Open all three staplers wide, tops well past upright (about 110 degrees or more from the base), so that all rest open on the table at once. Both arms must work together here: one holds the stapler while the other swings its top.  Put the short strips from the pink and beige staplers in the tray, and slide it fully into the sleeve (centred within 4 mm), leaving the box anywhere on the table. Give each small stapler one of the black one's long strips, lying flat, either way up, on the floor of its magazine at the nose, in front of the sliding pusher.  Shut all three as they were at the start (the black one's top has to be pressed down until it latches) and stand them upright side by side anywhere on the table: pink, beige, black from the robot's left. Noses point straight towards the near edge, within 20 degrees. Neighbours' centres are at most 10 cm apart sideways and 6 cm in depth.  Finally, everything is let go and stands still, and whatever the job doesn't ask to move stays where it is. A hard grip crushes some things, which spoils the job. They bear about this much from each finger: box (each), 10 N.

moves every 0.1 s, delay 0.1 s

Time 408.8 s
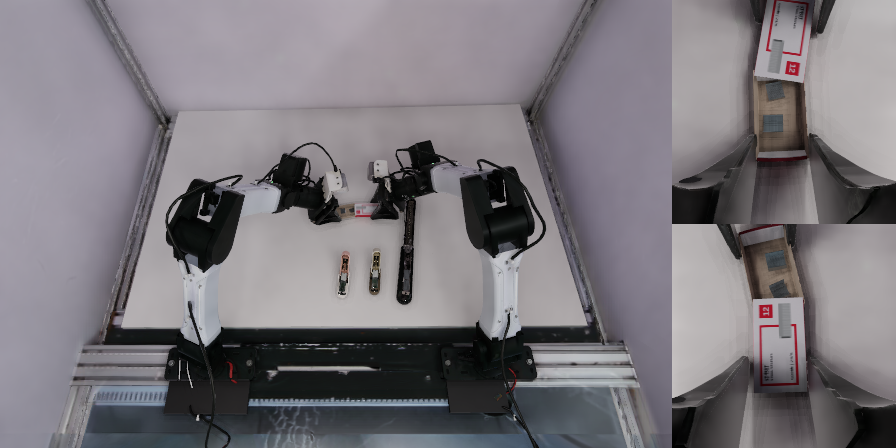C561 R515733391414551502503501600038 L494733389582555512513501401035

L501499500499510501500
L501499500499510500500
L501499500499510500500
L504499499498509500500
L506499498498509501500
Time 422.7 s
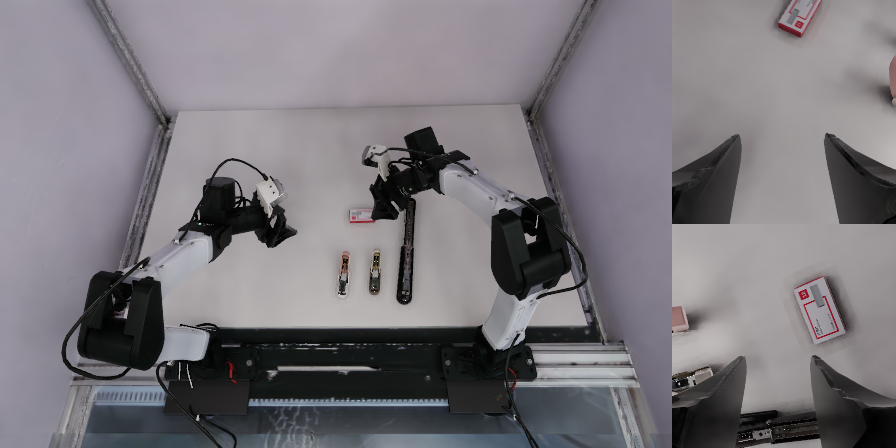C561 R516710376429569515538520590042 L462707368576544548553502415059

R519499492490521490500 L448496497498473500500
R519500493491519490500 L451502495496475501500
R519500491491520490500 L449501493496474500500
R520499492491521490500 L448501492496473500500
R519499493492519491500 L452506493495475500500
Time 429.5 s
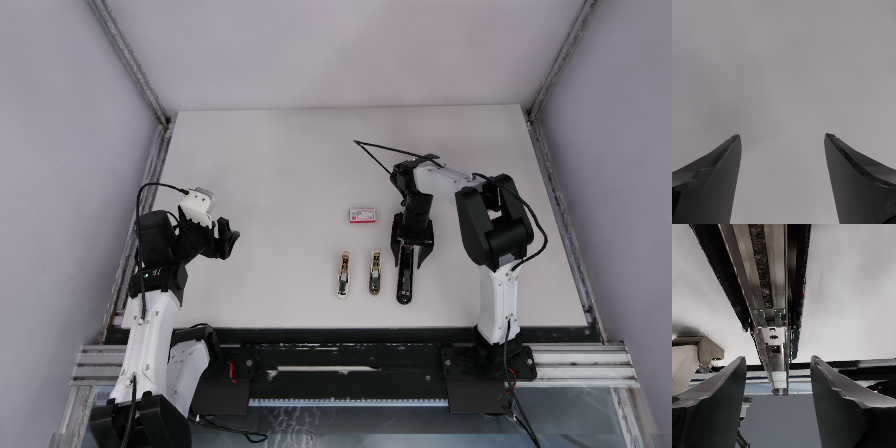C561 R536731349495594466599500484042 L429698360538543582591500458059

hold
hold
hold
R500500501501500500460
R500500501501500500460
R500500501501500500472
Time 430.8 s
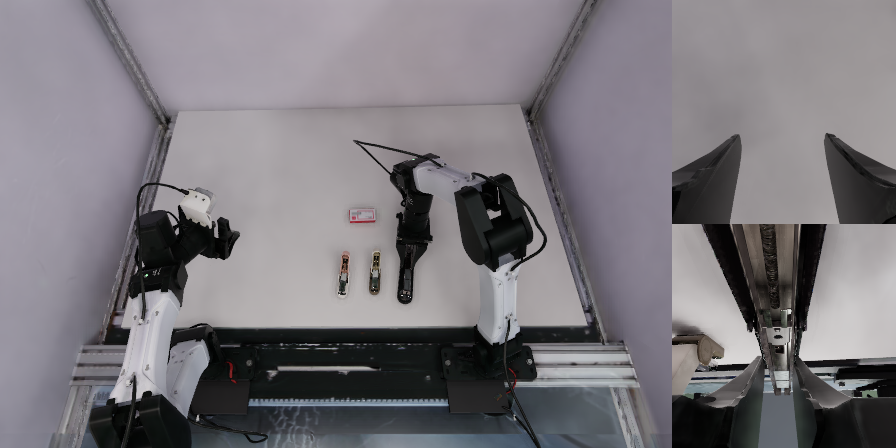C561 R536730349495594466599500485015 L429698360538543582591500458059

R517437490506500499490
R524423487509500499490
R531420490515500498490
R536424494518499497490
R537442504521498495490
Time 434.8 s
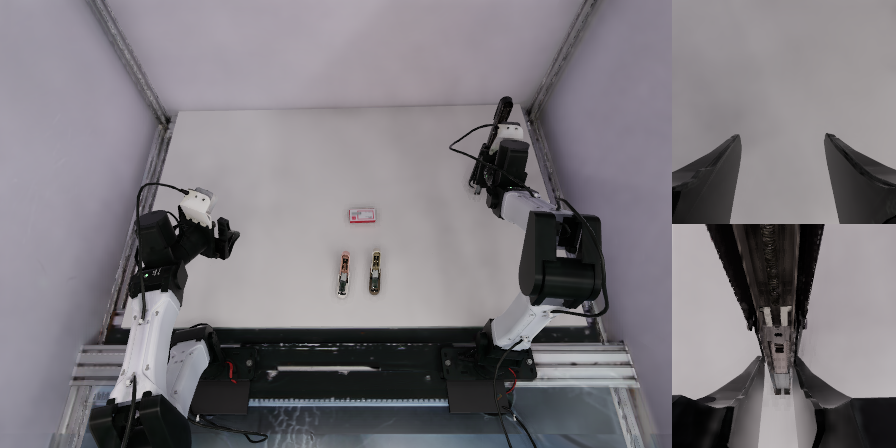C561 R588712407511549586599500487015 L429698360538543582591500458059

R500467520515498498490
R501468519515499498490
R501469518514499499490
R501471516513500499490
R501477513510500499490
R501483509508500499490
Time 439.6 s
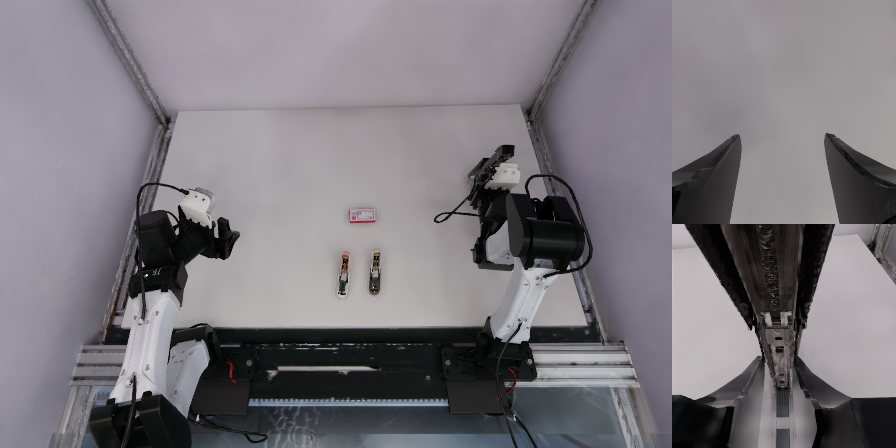C561 R588716403512503599599501488015 L429698360538543582591500458059

R500496501
R500496501
R500486501
R500477501
R497463499500499500490
R494451497498499500490
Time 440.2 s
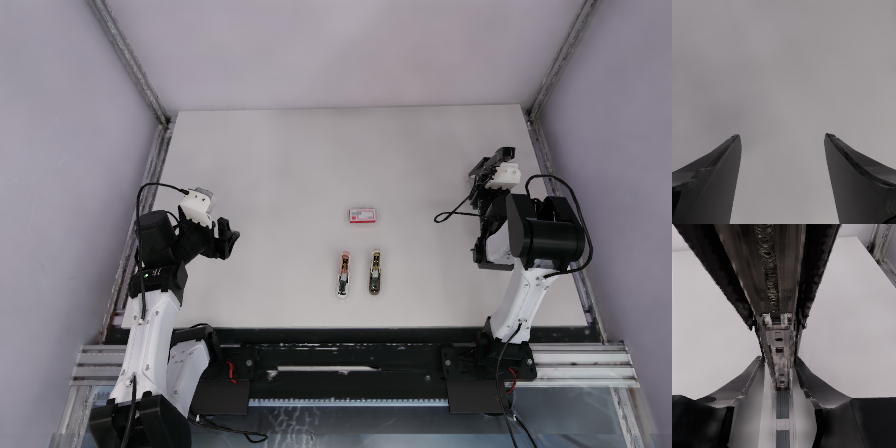C561 R588712404512499599599501488015 L429698360538543582591500458059

R487460489487499501490
R480481483475499503490
R474509479463499504490
R473528476456499505490
R475541471452500505490
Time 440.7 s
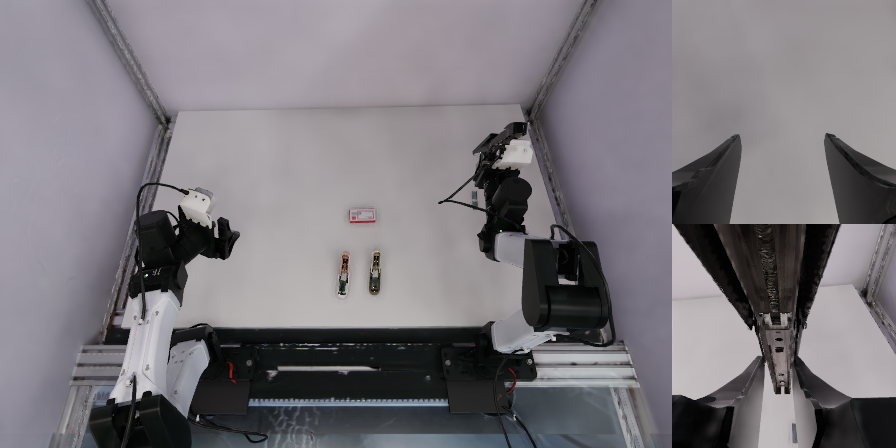C561 R582690401511501599599502489015 L429698360538543582591500458059

R475542465450501504490
R474536459451501504490
R474529456452501504490
R475526452453501503490
R477526448454501503490
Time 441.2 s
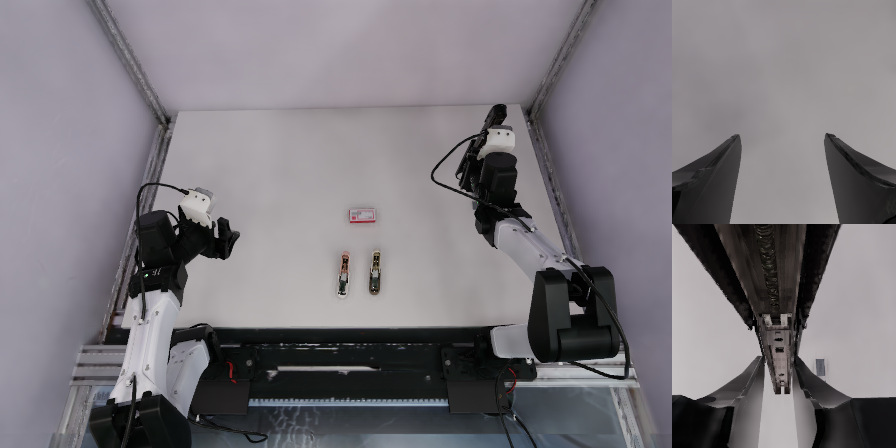C561 R572694396508539591599504489015 L429698360538543582591500458059

R478526444454501502490
R480527442454501502490
R481527442454502501490
R482527440454501500490
R482525437454501500490
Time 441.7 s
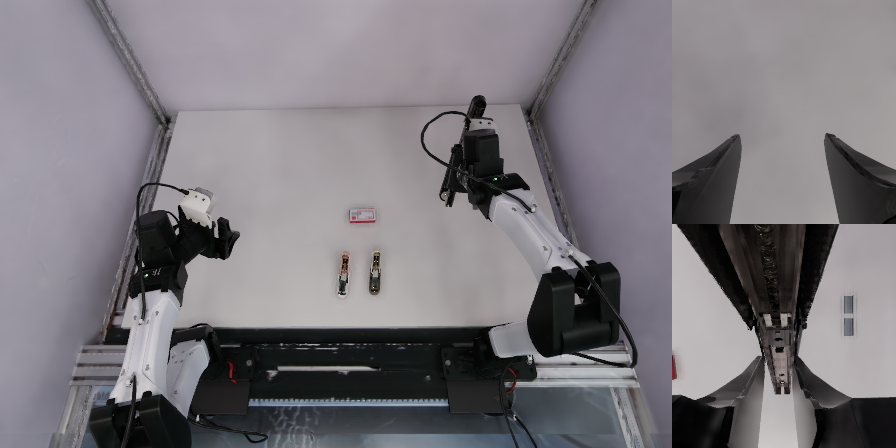C561 R561696388504569572599506489015 L429698360538543582591500458059

R483521435455501500490
R483516433455501500490
R482513431455500501490
R482510429454500501490
R482508427454499501490
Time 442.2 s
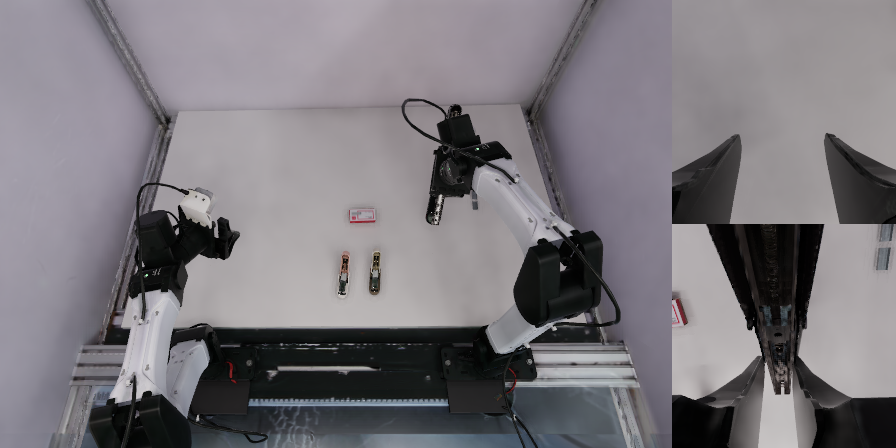C561 R552700380502589546599505487015 L429698360538543582591500458059

R482505424453499501490
R483502422452499501490
R484501420452500501490
R485499419451500500490
R493496426459500499490
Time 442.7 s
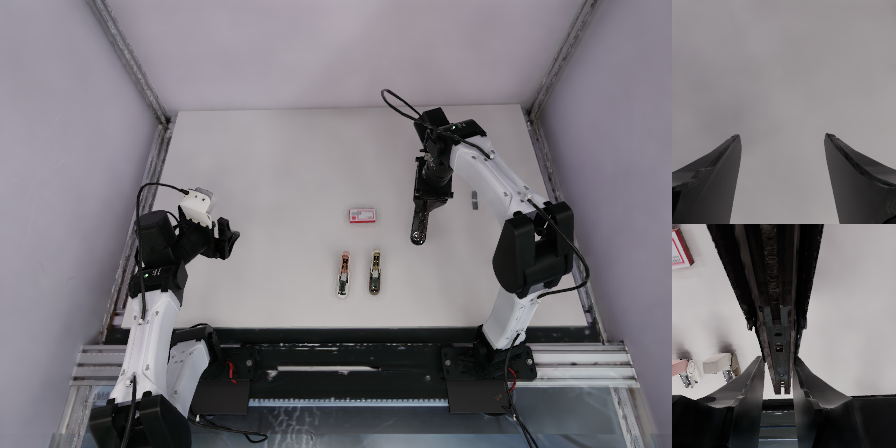C561 R543704373497598518599505486015 L429698360538543582591500458059

R493500426458500499490
R492504427458500499490
R493515432460500499490
R495522436463500498490
R500519441468500498490
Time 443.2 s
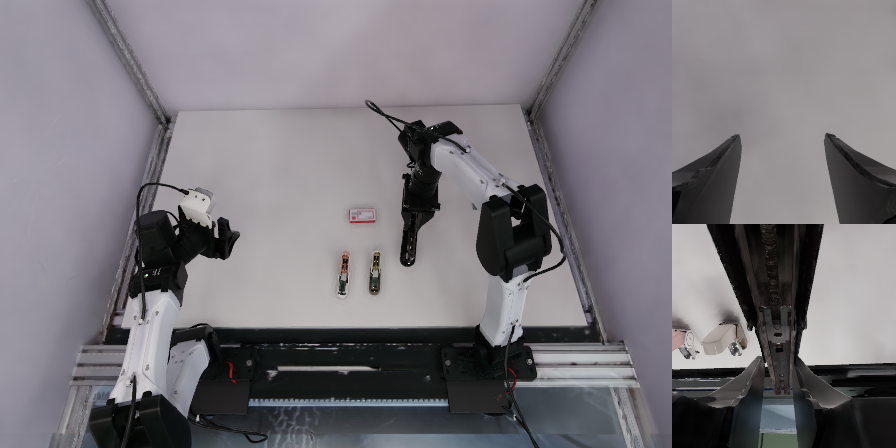C561 R537713364494600493599505486015 L429698360538543582591500458059

R504516445472500497490
R506511450475500497490
R506507453477500497490
R506504453477500497490
R507498453477500496490
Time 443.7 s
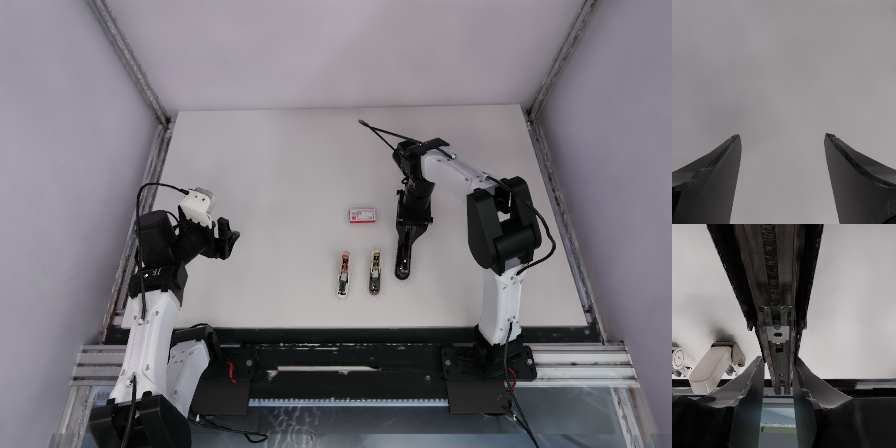C561 R535725362492599486599506486015 L429698360538543582591500458059

R508496452477500496490
R509495452477500495490
R509497452477500495490
R509497452477500495490
R510497452477500495490
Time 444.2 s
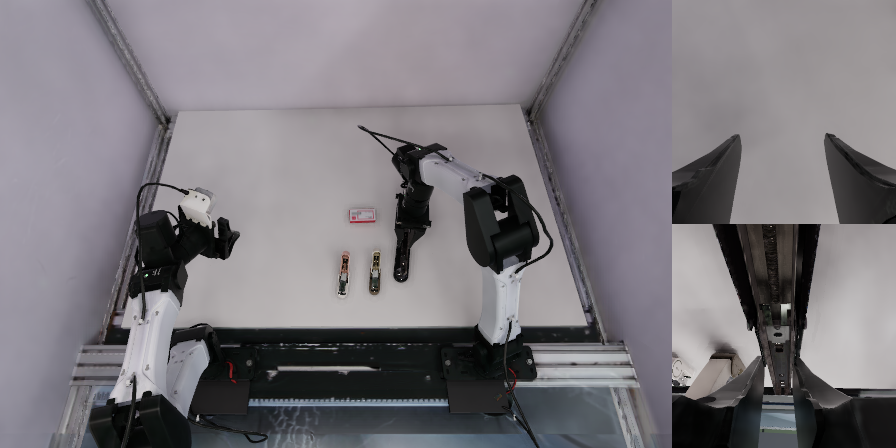C561 R535729362491599486599507485015 L429698360538543582591500458059

R510496452477499495490
R510493452477499495490
R510491453477499494490
R511491453477499494490
R511491453477499494490
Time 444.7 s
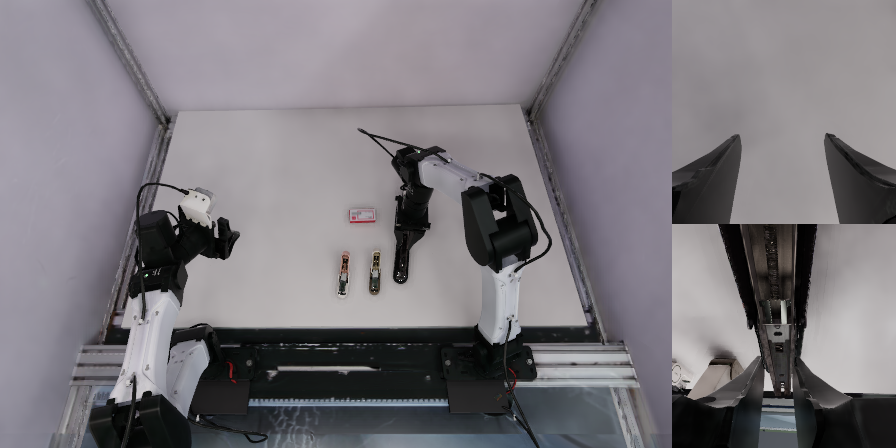C561 R534730362490598485599507485015 L429698360538543582591500458059

R511490453478499494490
R511490453478499494490
R511489454478499494490
R512488457479499494490
R513487461481500494490
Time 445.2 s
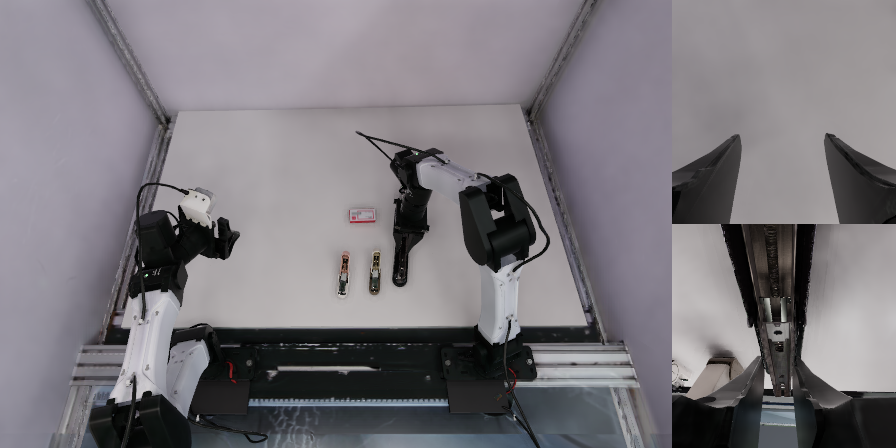C561 R534731359490598482599507486015 L429698360538543582591500458059

R514486465483500494490
R513487468485500494490
R512488471486500494490
R511489475488500495490
R509490480490500496490
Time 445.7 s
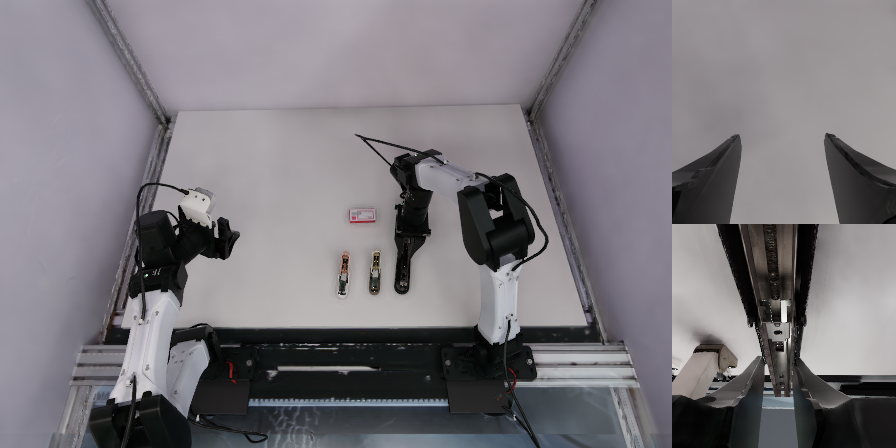C561 R535730355492596474599504485015 L429698360538543582591500458059

R508491484493500497490
R506493488494500497490
R505494491496500498490
R503495494497500498490
R502496498
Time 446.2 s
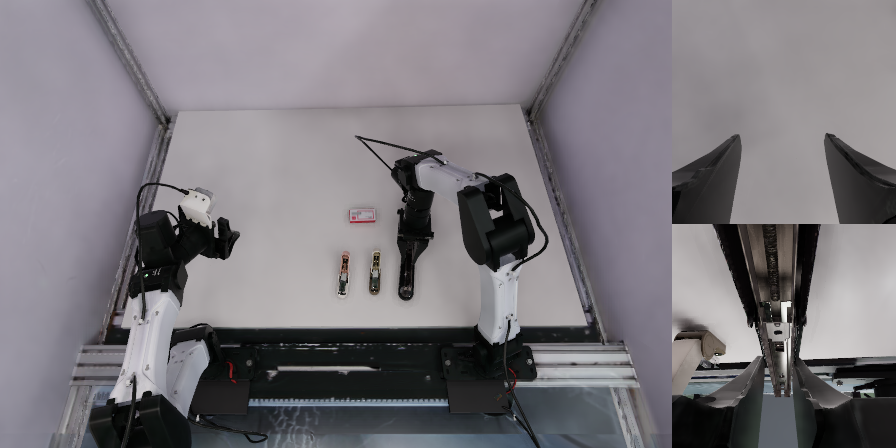C561 R536729350495594467599500485015 L429698360538543582591500458059

R501497500
R500498502
R500499503
R500499503
R500499503
R499499503
R499499503
R499499503
R499499503
R499499503
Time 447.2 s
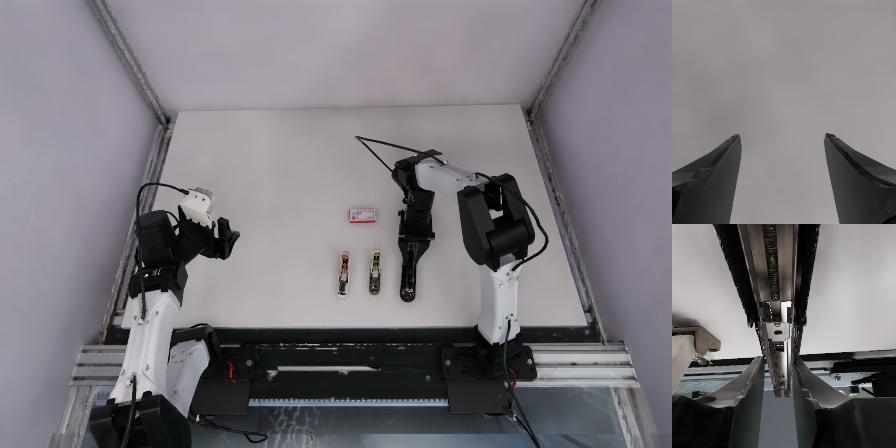C561 R537728350496594466599499485015 L429698360538543582591500458059

R499499502
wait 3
R500503500
R500506500
R500509500
R500512501
R500512500
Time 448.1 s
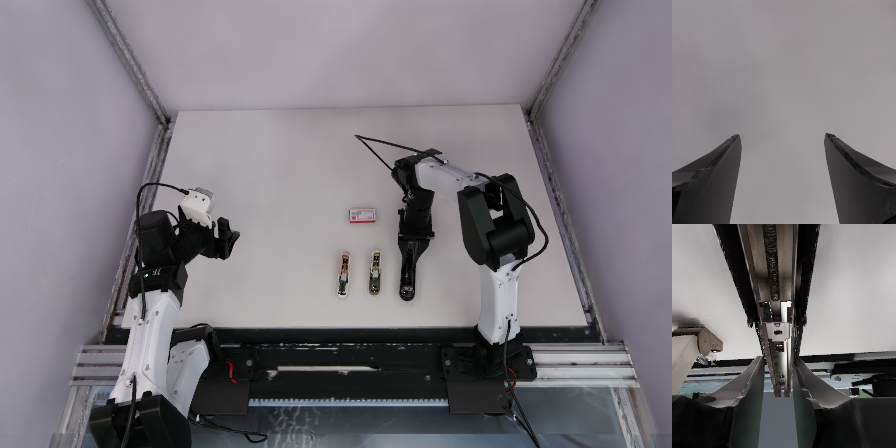C561 R537728351495594467599500485015 L429698360538543582591500458059

R501511499
R501510497
R502510496
R502510496498500500528
R502510496498500500528
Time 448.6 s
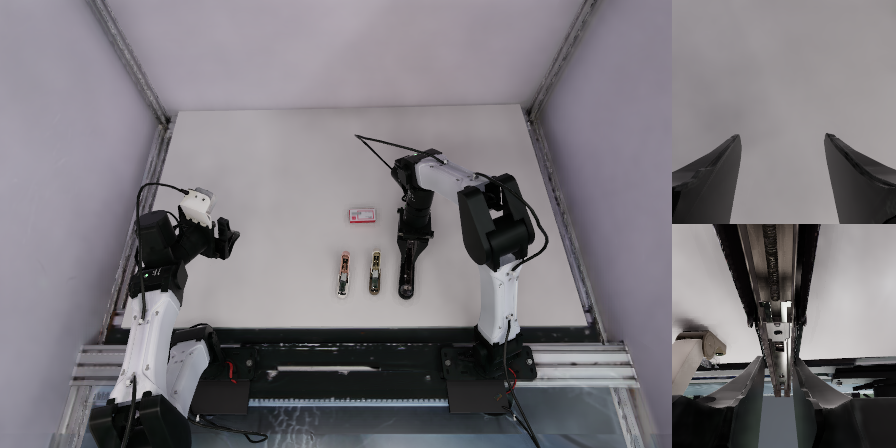C561 R536728351495595468599500485016 L429698360538543582591500458059

R502509496498500500525
R501507497
R500506499
R500504500
R500502500
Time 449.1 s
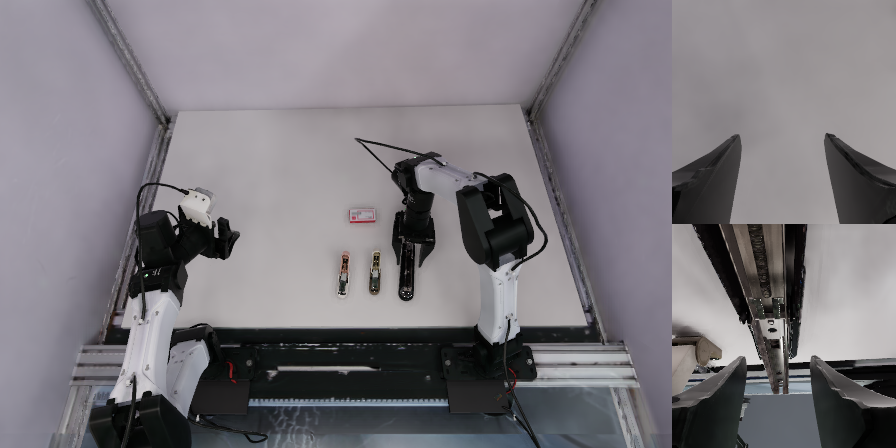C561 R537730350495594467599500485042 L429698360538543582591500458059

R500494500504500500500
R500485500509500499500
R500473501516500498500
R499460504524500497500
R500454510530501497500
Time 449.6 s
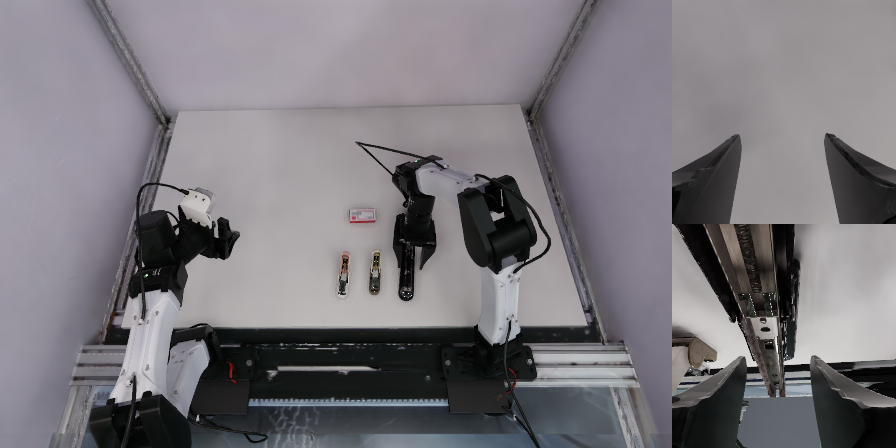C561 R537729348496595471599500486042 L429698360538543582591500458059

R504455514532502496500
R517472523528503496500
R528486532524503495500
R529496533519503496500
R533499538518502496500
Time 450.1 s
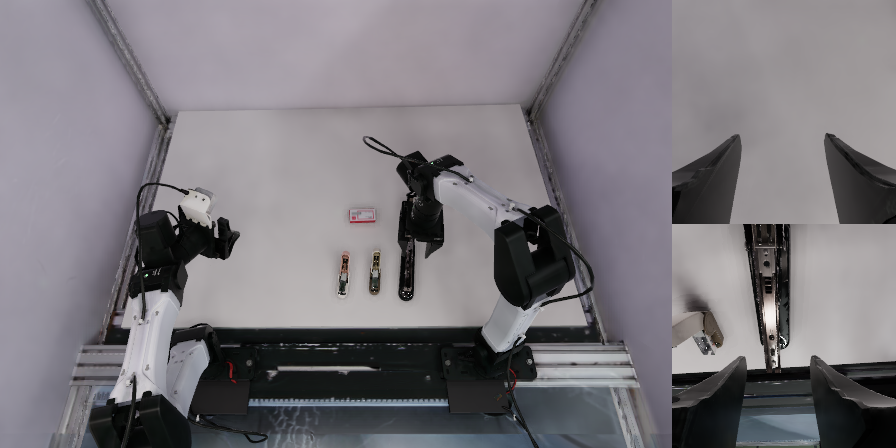C561 R542718353499600500599501485042 L429698360538543582591500458059

R534498540519500496500
R536496544520498497500
R527493536518498497500
R527492537518497497500
R528492538519497497500
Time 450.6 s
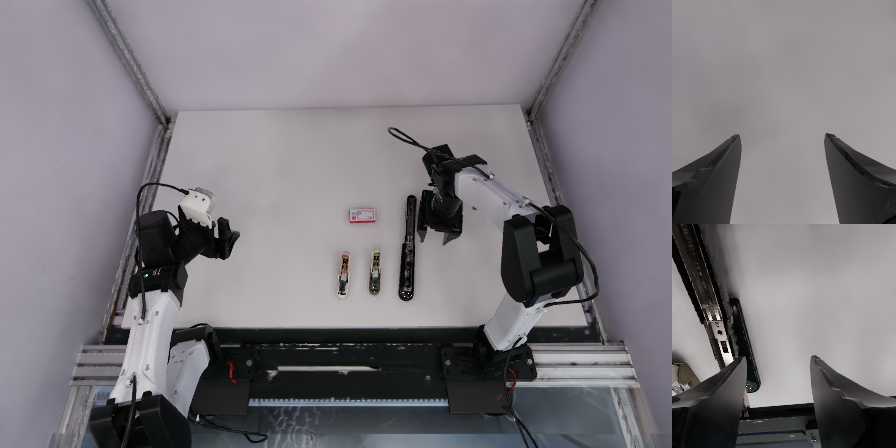C561 R553721363502599512599500483042 L429698360538543582591500458059

R533493542520497497500
R528492536518498497500
R529491538519498497500
R529490540520497496500
R534491545521497496500
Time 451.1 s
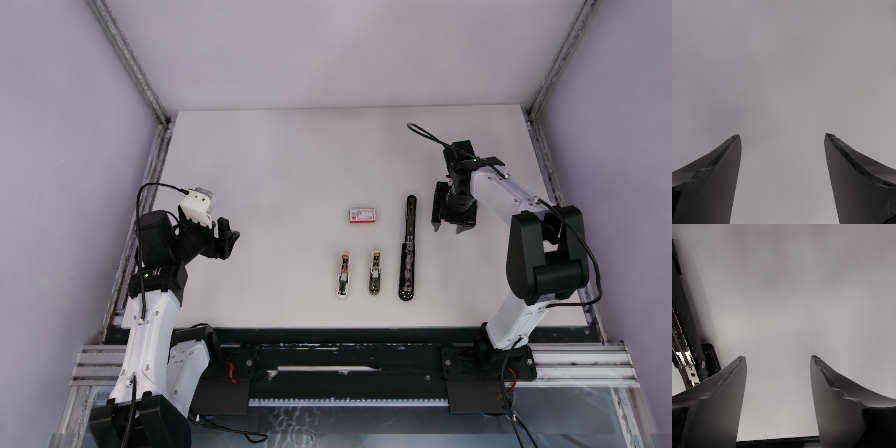C561 R563724371502597524599501486042 L429698360538543582591500458059

R528489538518499497500
R528489540519498497500
R527492541518497497500
R530494542519497497500
R525494537516498497500
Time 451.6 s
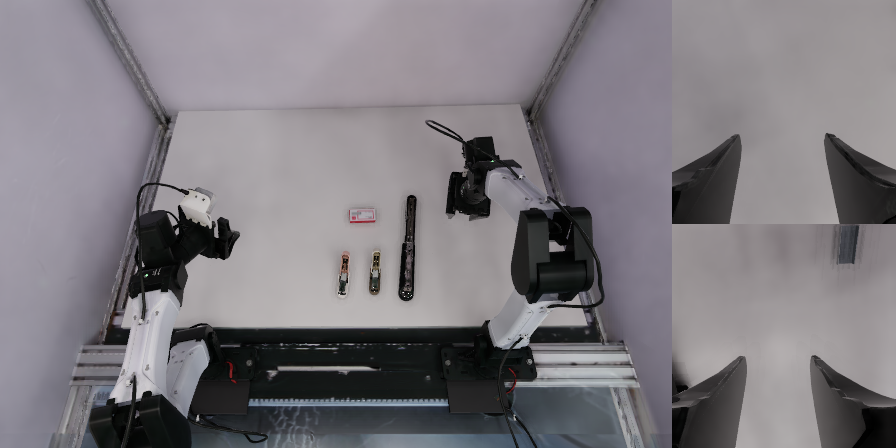C561 R574723382505592539599501486042 L429698360538543582591500458059

R522496534515498498500
R516495532513497498500
R515495531513497499500
R515494528512498499500
R514492526512499499500
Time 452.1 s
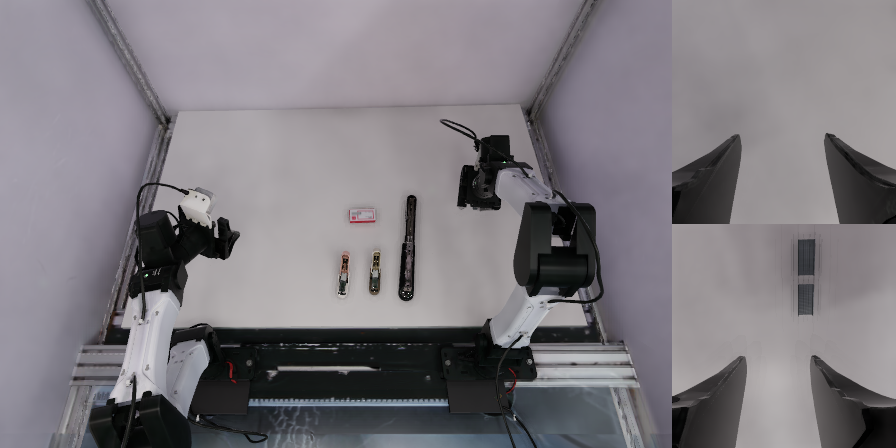C561 R581725388506588546599500487042 L429698360538543582591500458059

R511491524511499499500
R509492523511498499500
R508493521510499499500
R509492521510499499500
R509492520509499499500
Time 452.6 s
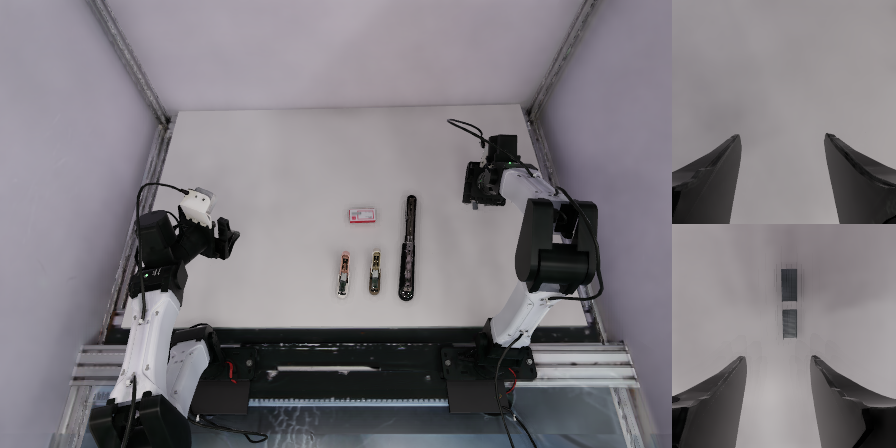C561 R584726392506586551599500487042 L429698360538543582591500458059

R508492518508499499500
R506492516508499499500
R504491515508499499500
R502490515508499499500
R502490514507500500500
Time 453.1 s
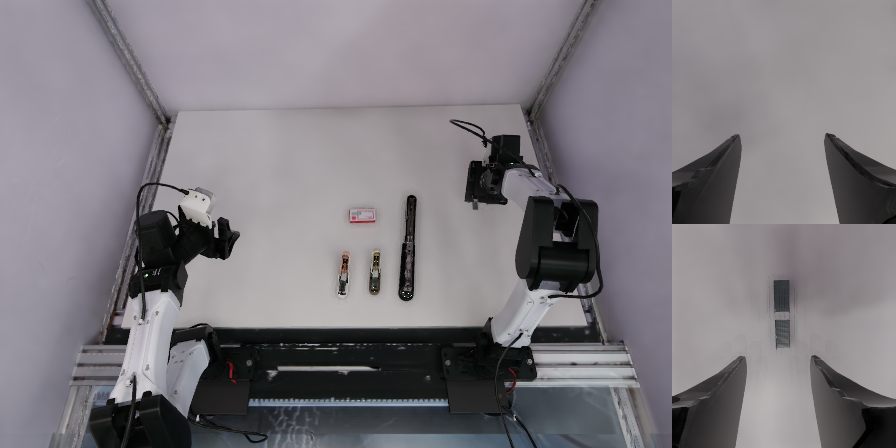C561 R586726393507585553599500488042 L429698360538543582591500458059

R502491513506500500500
R502491511506500500500
R502493509504500500500
R502494507503500500500
R501495504
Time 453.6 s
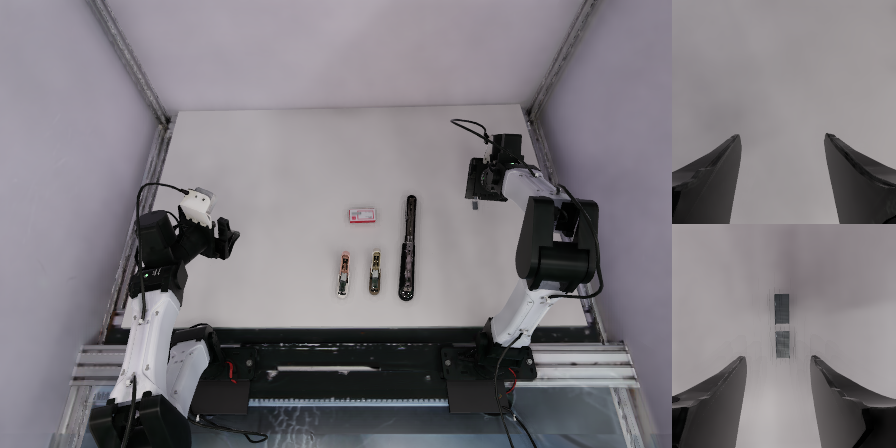C561 R586725396506583556599501488042 L429698360538543582591500458059

R500496503
R500496502
R500496502
R500496502
R500497502
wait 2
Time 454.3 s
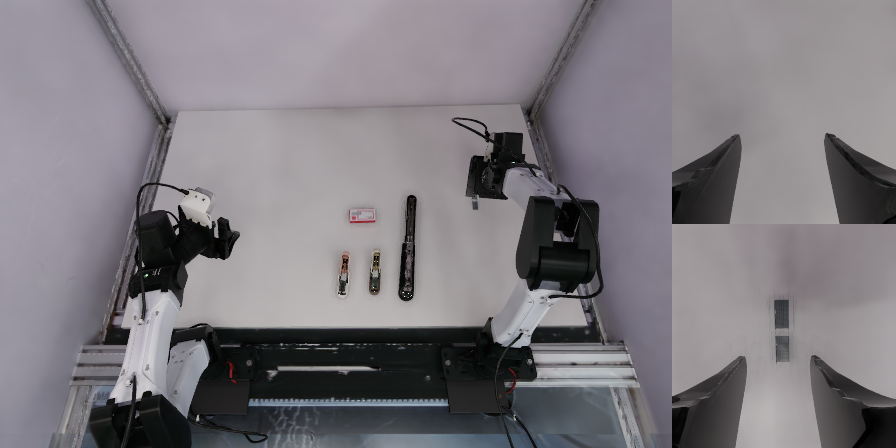C561 R587724397506582557599501488042 L429698360538543582591500458059

hold
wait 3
R500507497500500499483
R500514496500500499483
R500520495500500499488
R500524494
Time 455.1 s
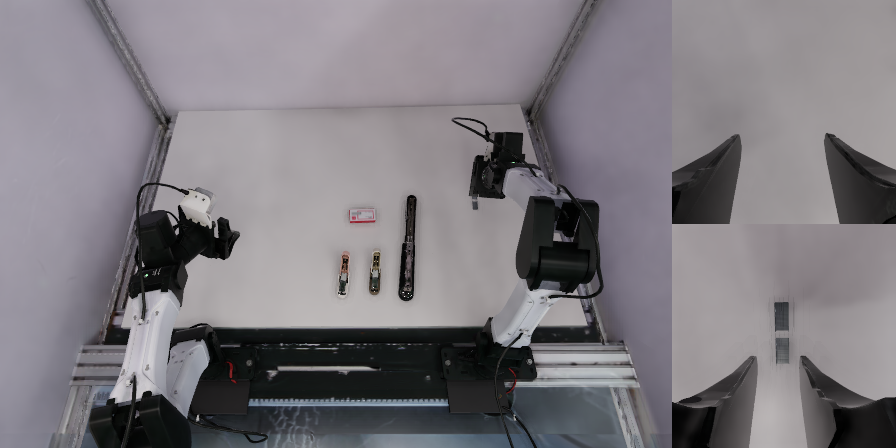C561 R587724397507581558599501488026 L429698360538543582591500458059

R500525493
R500523495
R500521495
R500520496
R500520495
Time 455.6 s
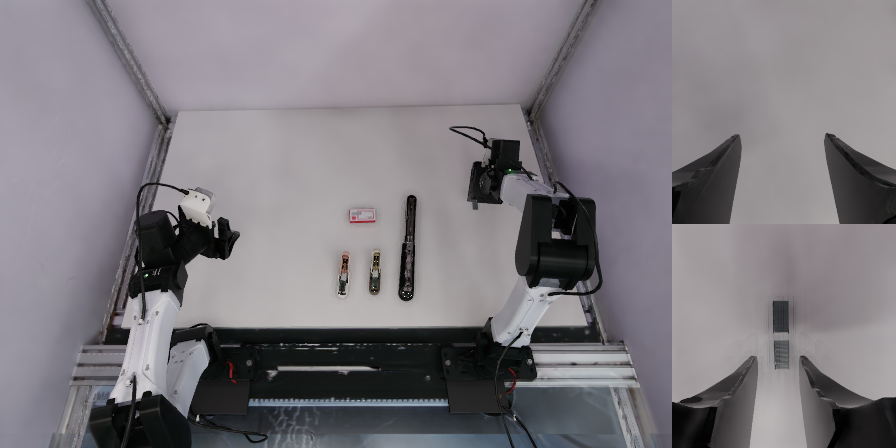C561 R587729397507581558599501488025 L429698360538543582591500458059

R500521495
R500519494
R500516495
R500513494
R500511494
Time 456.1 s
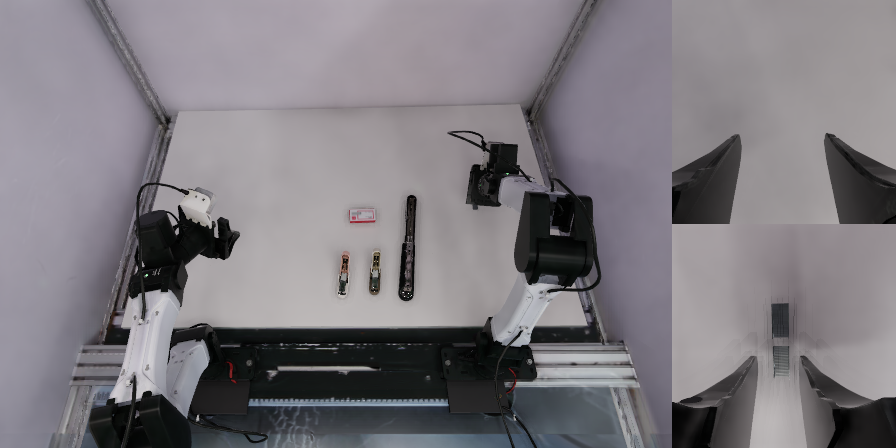C561 R587732397507581559599501488025 L429698360538543582591500458059

R500512494
R500512493
R500511494
R500507496
R501502499
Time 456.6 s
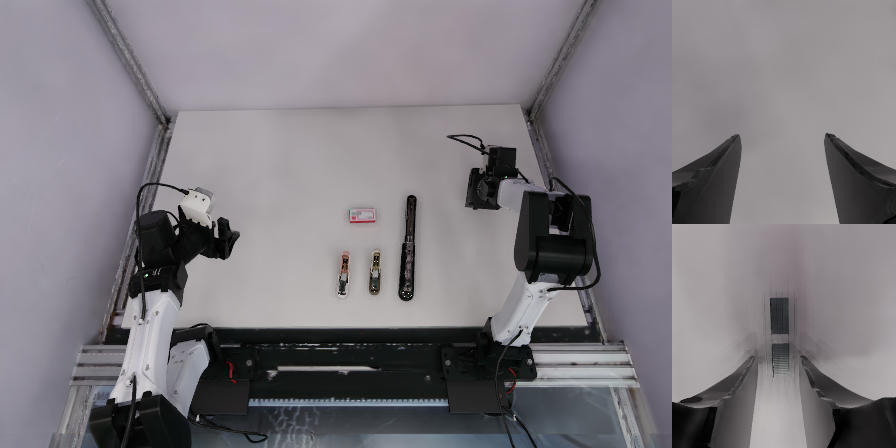C561 R586735395506582557599500488025 L429698360538543582591500458059

hold
hold
hold
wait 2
R500500499499501500495
R500500499499501500495
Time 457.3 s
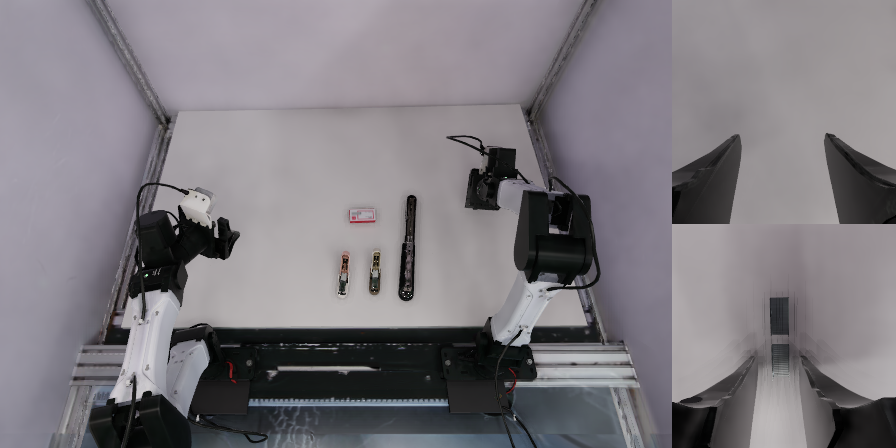C561 R586735395507581558599500488025 L429698360538543582591500458059

R500500499499501500494
R501500499499501500494
R501500499499501500495
R500500499499501500494
R500500499499500500494
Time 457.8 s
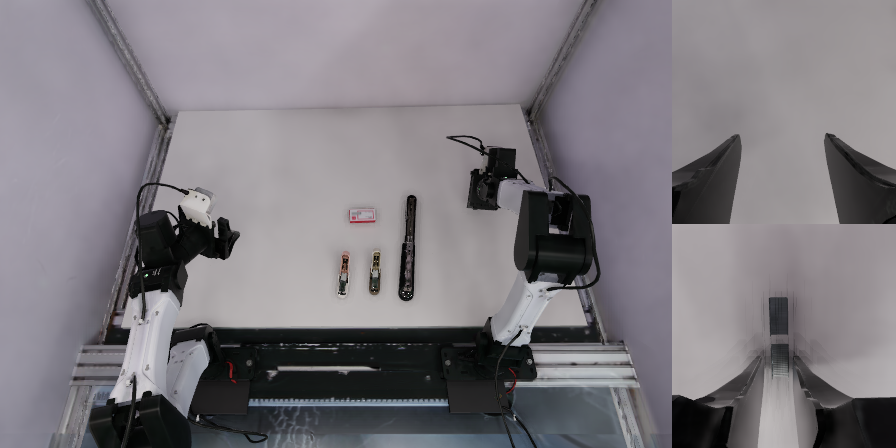C561 R587735395507582557599500488015 L429698360538543582591500458059

R500499500500500501494
R500499501500500501495
R499499501500500501495
R498499501500500501495
R499499501500500501495
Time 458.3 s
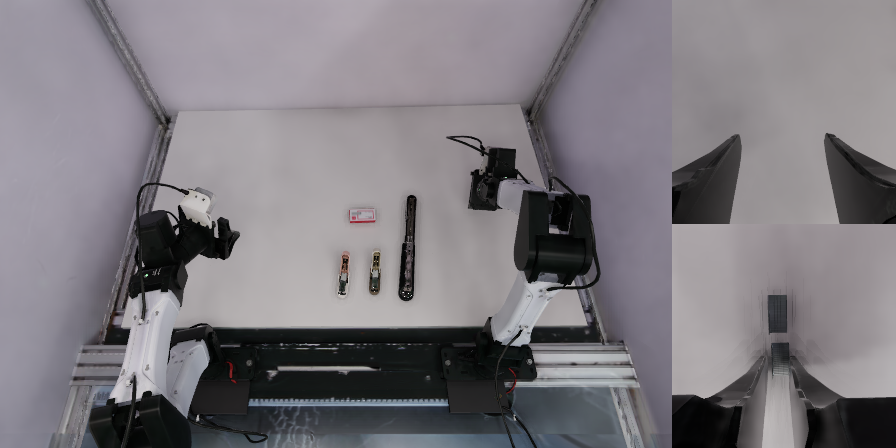C561 R587735395507582557599500488011 L429698360538543582591500458059

R498489501500500501507
R497480501
R491465496
R487450493501500501500
R473441481501500502500
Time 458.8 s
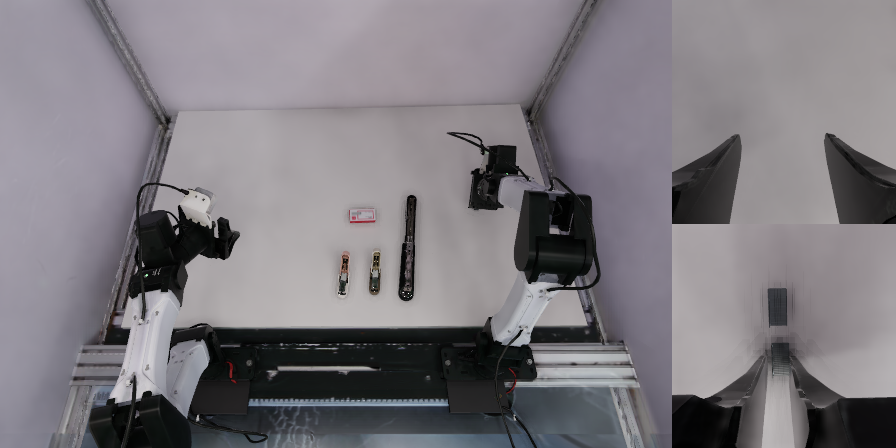C561 R586733393507584554599500487011 L429698360538543582591500458059

R461439473500500502500
R456457466498500502500
R458476462495501503500
R464490463494503502500
R477499469495504501500
